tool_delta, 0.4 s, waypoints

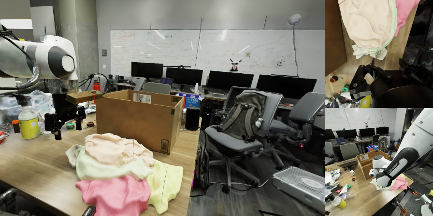R -345 262 482, 2 100 0, -21 0 -98, 84. Camera 412, 2 25 97, 100 -8 0

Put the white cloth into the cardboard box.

R485485509500498493500
